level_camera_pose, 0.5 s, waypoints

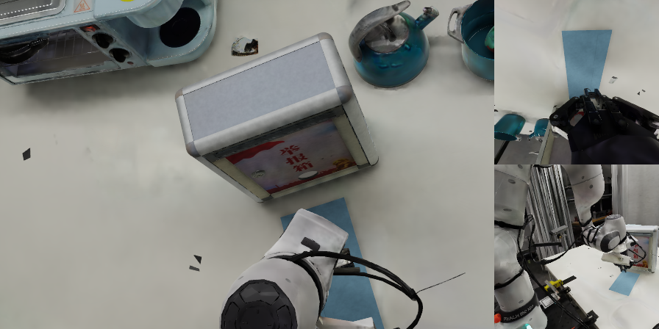R -186 819 119, -7 95 29, -97 -1 -23, 21. Camera 894, -31 90 31, 94 33 0
R453705280493595529403499477021

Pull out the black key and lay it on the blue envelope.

R456712277494596526403500476000
